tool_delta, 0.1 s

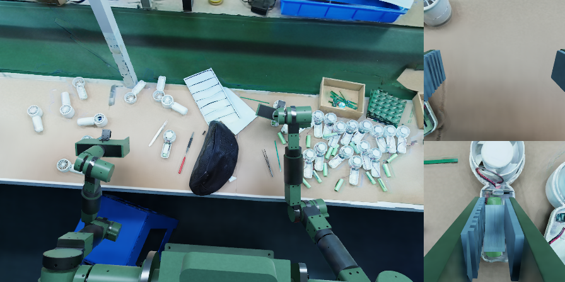R 253 1146 583, 15 88 46, 95 1 -32, 15. L -345 1103 460, 5 82 58, 100 -2 -5, 86. Camera 1183, 0 92 38, 100 0 0

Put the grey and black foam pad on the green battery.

R498501504500500500496 L500500500
